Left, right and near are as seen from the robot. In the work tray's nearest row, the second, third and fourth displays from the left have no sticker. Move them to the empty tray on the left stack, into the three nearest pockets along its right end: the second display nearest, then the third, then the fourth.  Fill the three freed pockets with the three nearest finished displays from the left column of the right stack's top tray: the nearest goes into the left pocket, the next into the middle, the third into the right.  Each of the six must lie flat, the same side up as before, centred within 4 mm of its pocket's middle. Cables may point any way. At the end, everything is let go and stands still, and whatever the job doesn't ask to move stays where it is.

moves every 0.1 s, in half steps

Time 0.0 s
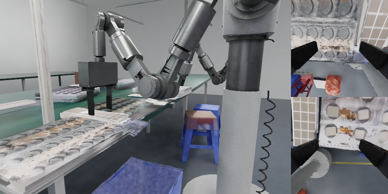C511 R568546605473596512544501590094e634532589 L457546423498600499545502589094e504519392

R497500501500506500500 L506500518500496500500
R492498503502510501500 L512504544500496500500
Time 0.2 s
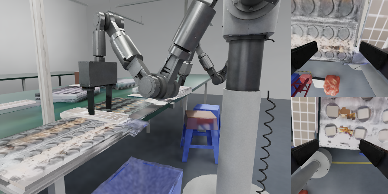C511 R568546605473596513546501589094e634532588 L457546424498600498543503590094e505519394

R488496504503522503495 L520508582503478499495
R483494504503534503495 L530510612503460499495
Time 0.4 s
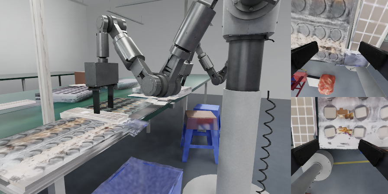C511 R568546605474595516556501583090e632533586 L459547433498600498531502595091e507518402

R479494504503542503492 L537512632503454499492
R477494503505546504492 L539514637503452499492
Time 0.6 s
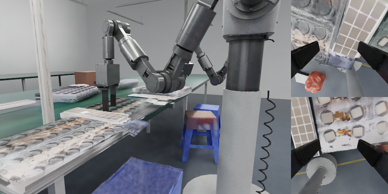C511 R566546605477595522569500572084e629533584 L463548446499600498511502599085e511517413

R480494502506546502492e463496480 L538514639503452499492e537478589
R480494502506548502492e460494481 L538514639503452499492e529472577
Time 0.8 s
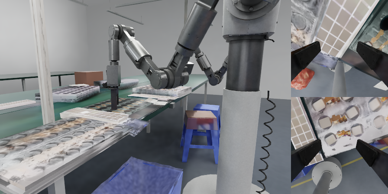C511 R564545605480594528581500558078e625532581 L466550460499600498491502600079e515515422

R476494505505548504492 L539518637503462499492
R472494504505546504492 L538522634503470499492
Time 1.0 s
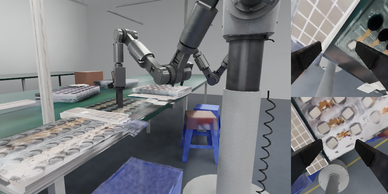C511 R562545606485593533591500542072e620532578 L470552474500600499476501597074e518512430

R471498503506538502492 L535524625503480499492e509466551
R471502503504532502492 L533524615503488499492e492464536
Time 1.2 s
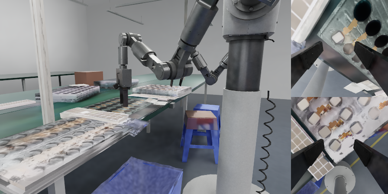C511 R559545606489593536596500529066e616531575 L473555487500600499469501595068e519508435

R480508502502520501492 L523522576501496498492
R487510501502508501492 L517520544500500500492
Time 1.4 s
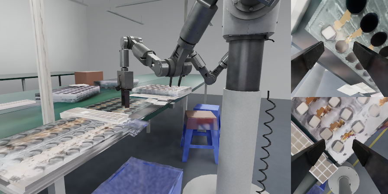C511 R558546606491592537597500523060e614530573 L474557492500600499467501594062e518506437

R492512503502502501492 L510516523502500501492e483498489
R496514505500500500492 L506514511503502499492e472502478
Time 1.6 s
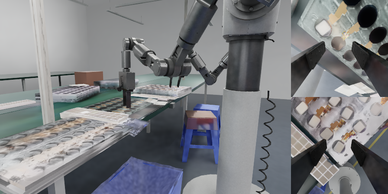C511 R557547606492592538598500522054e615531572 L475559495500600499467501594056e517505436

R497510503500500500492 L505512504501504498492
R497506503500500500493 L505508504500502500492
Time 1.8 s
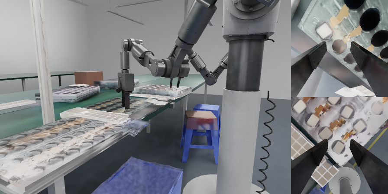C511 R557548606492592538598500522048e615531572 L474560494500600499467501594051e515506434

R497502503 L506504507500502500494
R497500503 L506502507e487498490
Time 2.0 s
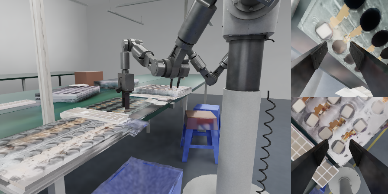C511 R557548606492592538598500522046e616531572 L475560494500600499467501594048e515506434

R497498503 L505500509e487498490
R495498502 L506500507
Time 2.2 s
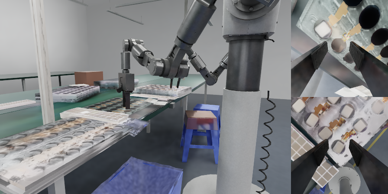C511 R557548606492592538598500522046e616531572 L475560494499600498467501595047e514505434

R497500503 L506500507
R497498503 L505500504
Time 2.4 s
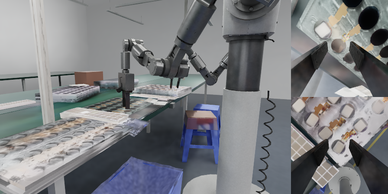C511 R557549606492592538598500522046e616531572 L475560495499600499467501595047e514505434

L503500503
hold
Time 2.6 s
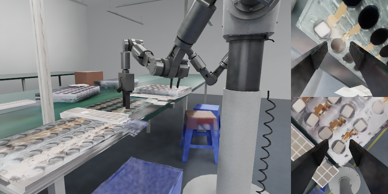C511 R557549606492592538598500522046e616531572 L475560495500600499468501595047e514505434

hold
hold
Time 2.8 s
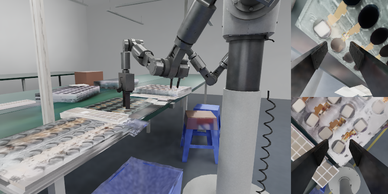C511 R557549606492592538598499522046e616531572 L475560495500600499468501595047e514505434

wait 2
R499512502 L504512502
R499522502 L508524501
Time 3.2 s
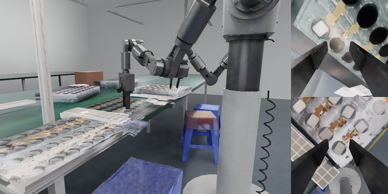C511 R557550606492592538598500522046e616532572 L475561496500600500468500595047e514506433

R500524500 L506524500e483506478
R500522500 L504522500e474504474
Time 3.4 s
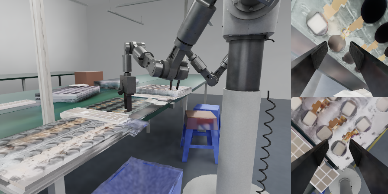C511 R557552607492592538598500522046e618533571 L477564496500600499468500595047e513506432

R500512500 L501514498
R501506498 L498506499
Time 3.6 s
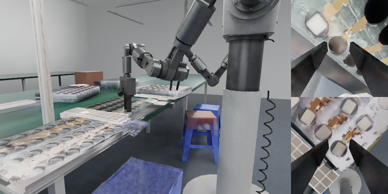C511 R557553607492592538598500522046e619533570 L476565495500600499468501595047e511506430

R501504498499500502495 L500502500502500501495
R500502500500500500495 L500500500502500501495e485498489
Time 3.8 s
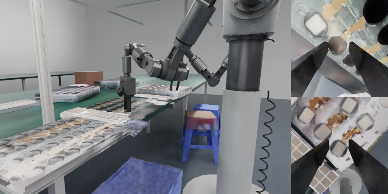C511 R557554606492592538598500522043e619533570 L476565496500600500468500595044e511506430

R500500500500500500492 L500500500500500500492e484494491
R500500500500500500492 L498500499498500499492
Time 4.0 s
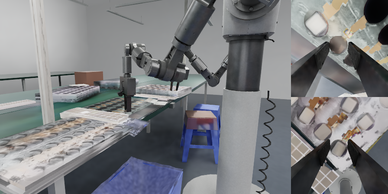C511 R557554606492592538598500522038e619533570 L476565496500600500468500595039e510506429

R500500500500500500494 L500500500500500500493
R500500500500500500495 L500500500500500500494
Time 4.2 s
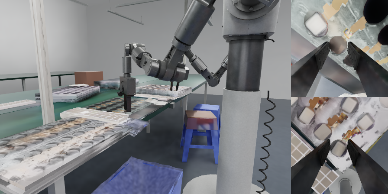C511 R557554606492592538598500522038e619533570 L476565496500600500468500595038e509506429

R500500500500500500495 L498500499500500500495
R500500500500500500506 L499498502500500500506
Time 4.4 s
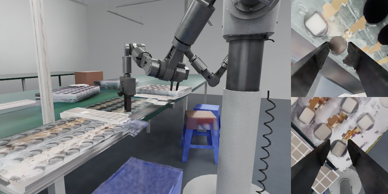C511 R557554606492592538598500522038e619533570 L476565496500600500468500595038e509506429

R500490500 L500490500
R500480500 L500480500
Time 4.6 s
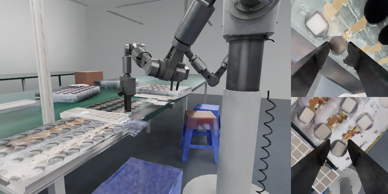C511 R557553606492592538598500521038e618533571 L476564495500600499468501595038e509506429

R498476499 L500478500
R498476499 L500478500e472484489
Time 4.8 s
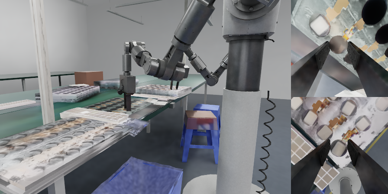C511 R557550606492592537598500522038e617532571 L477562495500600499468501595038e508505429

R499488502 L500486500e473486487
R499498502 L498496499
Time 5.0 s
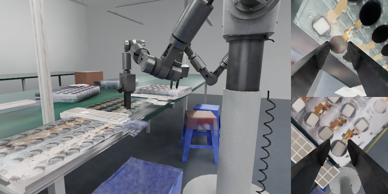C511 R557549606492592537598500522038e616531572 L476560495500600499467501595038e506503428

hold
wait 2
R490498487500496500500 L500496494
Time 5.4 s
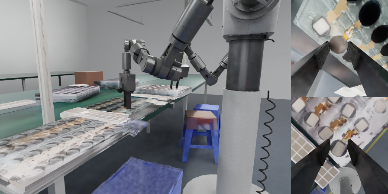C511 R556549606491592537598500522038e616531571 L476560496499600500468500595038e505503428

R481496473500492500500 L499494487
R459494442500480500500 L496488472
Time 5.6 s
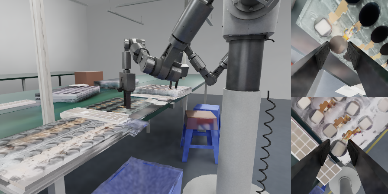C511 R554549602490592537596500526038e614531570 L476559494499600500468500595038e505504426

R440492419500468500500 L498484458e474506459
R428496406500458500500 L497476445e468510446
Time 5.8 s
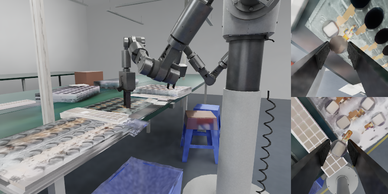C511 R547548593485592536592500539038e611530566 L476557489500600500468500595038e502505422

R423500397500452500500 L497474429
R425502398499450502500 L496476425
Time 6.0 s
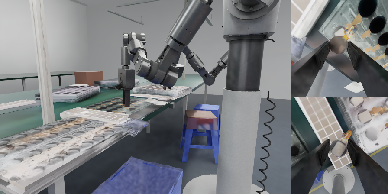C511 R539548582478592532583500556038e609530562 L476554482499600500468500595038e500507416

R425504398499450502500 L495478422
R425504398500452500500 L496484420500502500500
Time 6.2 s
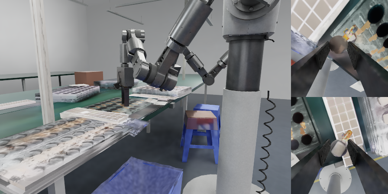C511 R530549571473592528571500570038e606529559 L475551473499600500468500595038e499509410

R425502398500450500500 L497490419
R424502395500450500500 L496496416
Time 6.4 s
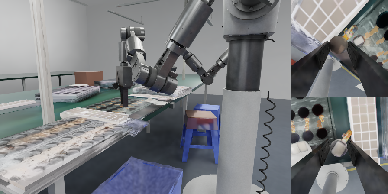C511 R522549560468592522556500583038e603527556 L475550464499600500469500595038e499511403

R425502398500452500500 L495500418500502500500
R423502397499450502500 L496502416
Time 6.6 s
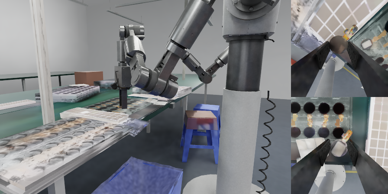C511 R514550549464592515539500592038e599525554 L474550456499600500470500595038e498514396

R424502395499450502500e459472494 L496502416
R424502395500450500500e453464498 L497502417
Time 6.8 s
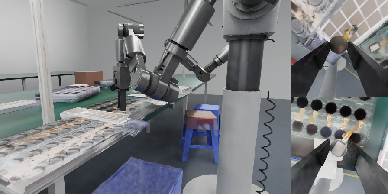C511 R506550537462592508521500598038e595522553 L474550447499600500470500595038e498515389

R423500397500450500500 L497502417500502500500
R424502395499450502500 L496502416
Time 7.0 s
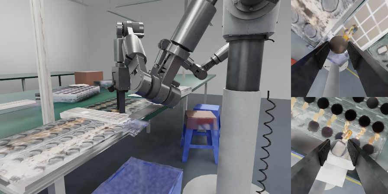C511 R498551526461592501502500600038e590518551 L474551438499600500470499596038e499517382

R426504396499450502500 L496504416e514514439
R427512399500462500500e447446476 L497508423498502499500e517514442
